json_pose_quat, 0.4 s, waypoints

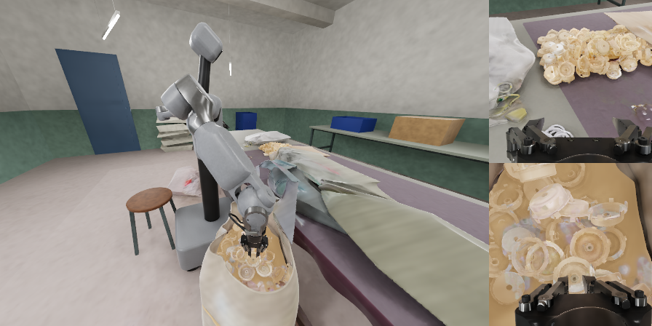R 19 -686 -65, 9 17 -98, 88 -47 0, 18. L 297 425 228, 72 -36 -59, -42 -91 4, 88. Camera -176 -1035 471, 38 85 -37, 91 -40 1
{"right": {"position": [0.019, -0.686, -0.065], "rotation": [0.048, -0.854, -0.512, -0.081], "gripper": 0.018}, "left": {"position": [0.297, 0.425, 0.228], "rotation": [0.113, 0.873, -0.181, 0.438], "gripper": 0.088}}

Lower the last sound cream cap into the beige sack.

{"right": {"position": [0.019, -0.686, -0.054], "gripper": 0.021}}
